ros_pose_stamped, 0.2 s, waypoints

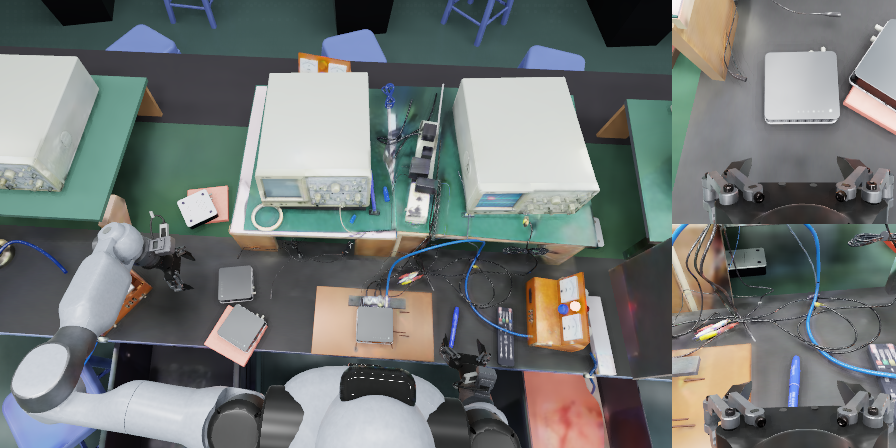R 246 -296 104, 76 -8 -64, -11 -99 0, 89. L 386 504 107, 5 -29 -96, -99 -16 0, 89. Camera 29 45 1307, 42 3 -91, 6 -100 0
right_pose: {position: {x: 0.2460, y: -0.2959, z: 0.1042}, orientation: {x: 0.905, y: -0.048, z: 0.422, w: 0.021}}
right_gripper: {position: 0.0891}
left_pose: {position: {x: 0.3861, y: 0.5043, z: 0.1066}, orientation: {x: 0.754, y: -0.639, z: 0.112, w: 0.097}}
left_gripper: {position: 0.0893}

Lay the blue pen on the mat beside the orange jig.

finished: true
